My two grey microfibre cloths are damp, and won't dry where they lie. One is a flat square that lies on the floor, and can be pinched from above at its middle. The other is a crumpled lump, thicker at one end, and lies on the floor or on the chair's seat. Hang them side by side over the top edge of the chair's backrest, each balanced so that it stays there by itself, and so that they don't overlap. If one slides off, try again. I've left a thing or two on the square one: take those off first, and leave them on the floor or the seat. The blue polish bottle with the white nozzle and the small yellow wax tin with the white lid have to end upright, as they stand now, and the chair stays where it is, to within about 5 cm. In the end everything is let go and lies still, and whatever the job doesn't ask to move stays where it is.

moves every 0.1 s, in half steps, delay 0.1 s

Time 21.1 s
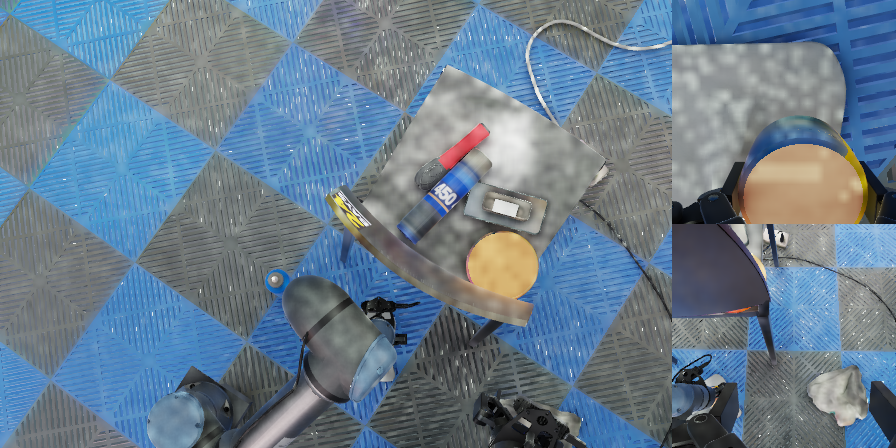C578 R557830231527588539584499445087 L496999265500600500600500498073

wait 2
L498500479
L498498459
L499498420
L499498396
L499496366
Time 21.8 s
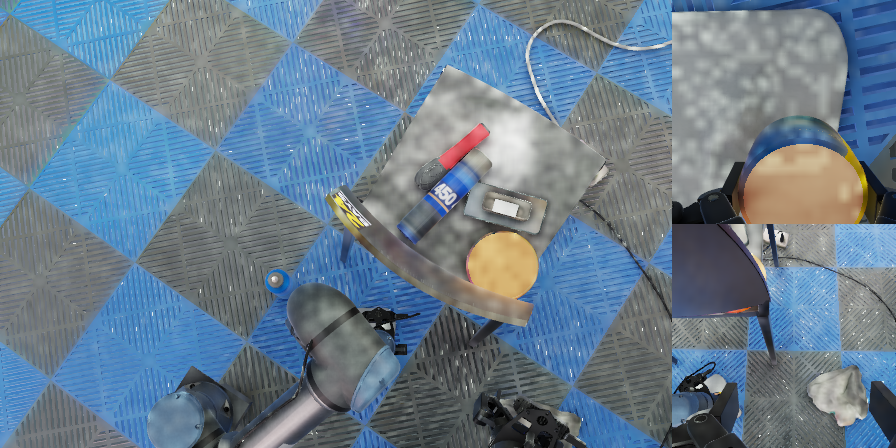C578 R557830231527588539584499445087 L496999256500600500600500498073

L497496354
L498498357
L497500369
L497522409
L498544439
